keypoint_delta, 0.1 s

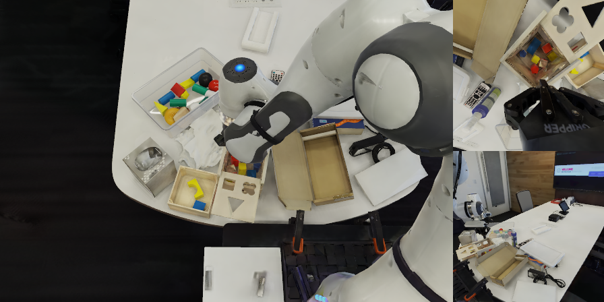R 34 837 447, 1 100 5, -82 4 -57, 1. Camera 1008, 1 89 45, 100 -1 0

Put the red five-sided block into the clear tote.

R501501498494501485501499492
